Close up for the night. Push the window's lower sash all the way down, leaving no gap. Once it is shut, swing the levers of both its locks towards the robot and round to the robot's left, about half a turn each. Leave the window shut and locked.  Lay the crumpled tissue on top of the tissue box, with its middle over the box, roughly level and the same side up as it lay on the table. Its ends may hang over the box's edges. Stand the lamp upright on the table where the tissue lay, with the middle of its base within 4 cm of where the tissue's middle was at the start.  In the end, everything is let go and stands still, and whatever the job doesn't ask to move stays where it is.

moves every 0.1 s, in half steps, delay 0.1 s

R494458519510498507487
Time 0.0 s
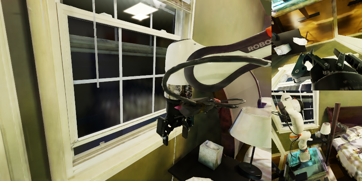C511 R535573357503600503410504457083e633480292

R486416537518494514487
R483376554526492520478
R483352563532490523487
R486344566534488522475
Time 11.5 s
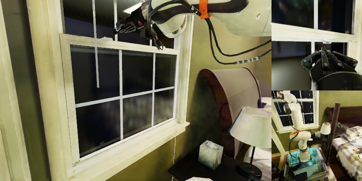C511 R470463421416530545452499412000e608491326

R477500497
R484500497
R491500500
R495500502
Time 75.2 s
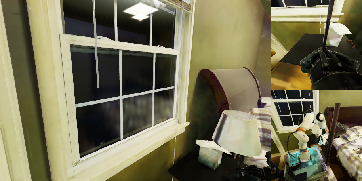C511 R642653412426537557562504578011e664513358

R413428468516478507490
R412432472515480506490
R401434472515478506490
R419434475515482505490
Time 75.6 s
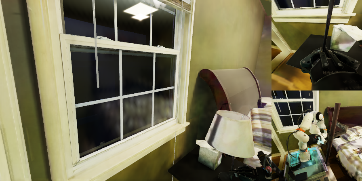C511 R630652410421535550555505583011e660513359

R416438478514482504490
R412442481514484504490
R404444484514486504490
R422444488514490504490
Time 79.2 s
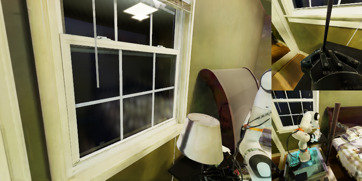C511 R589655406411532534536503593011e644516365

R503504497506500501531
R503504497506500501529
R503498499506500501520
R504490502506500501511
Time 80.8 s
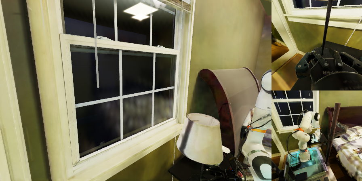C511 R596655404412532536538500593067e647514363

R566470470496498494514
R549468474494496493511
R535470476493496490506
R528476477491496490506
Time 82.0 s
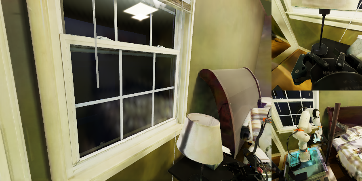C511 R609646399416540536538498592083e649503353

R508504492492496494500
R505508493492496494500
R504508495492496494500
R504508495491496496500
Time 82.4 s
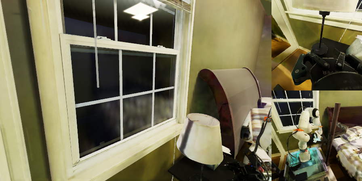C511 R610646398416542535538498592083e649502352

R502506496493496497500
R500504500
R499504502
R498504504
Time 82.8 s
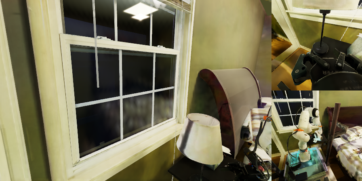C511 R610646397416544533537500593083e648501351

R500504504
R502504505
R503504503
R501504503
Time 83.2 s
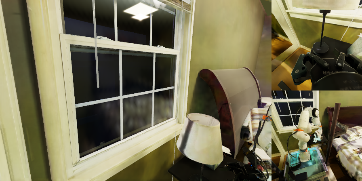C511 R610646398416544532536500593083e648501351

hold
hold
hold
hold
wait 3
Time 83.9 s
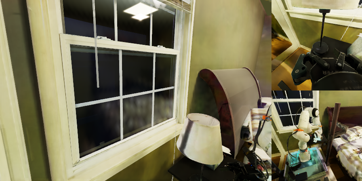C511 R610647398416544532536500593083e648502352

hold
hold
hold
hold
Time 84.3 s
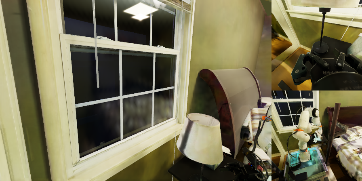C511 R610647398416544532536501593083e648502352

hold
hold
hold
hold
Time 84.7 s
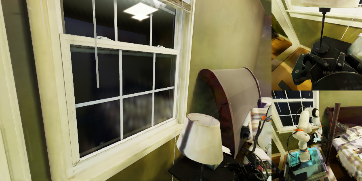C511 R610647398416544532536501593083e648502352

done
